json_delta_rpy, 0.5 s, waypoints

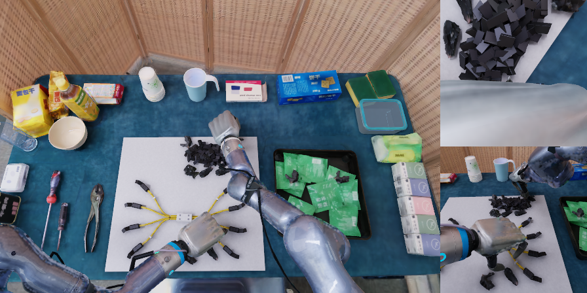R 572 -46 35, 0 0 -100, 85 52 0, 46, tips -25 86 124, -39 126 140, -48 81 99, -53 75 77, -67 75 62. L 243 3 50, -20 -16 -97, 63 -78 0, 31, tips -1 88 123, 16 117 146, 21 86 90, 34 80 75, 51 84 68. Camera 222 -29 840, 37 1 -93, 1 -100 0

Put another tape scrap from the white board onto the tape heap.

{"right": {"position": {"x": 2.2, "y": -2.3, "z": 10.6}, "rotation": {"roll": 0.1, "pitch": -0.3, "yaw": -0.4}, "grip": 0.74, "thumb": {"thumb_x": -1.3, "thumb_y": -4.0, "thumb_z": 4.1}, "index": {"index_x": 0.2, "index_y": 7.0, "index_z": 0.7}}, "left": {"position": {"x": -25.5, "y": -8.1, "z": -4.6}, "rotation": {"roll": -0.9, "pitch": 1.0, "yaw": -1.7}, "grip": 0.28}}
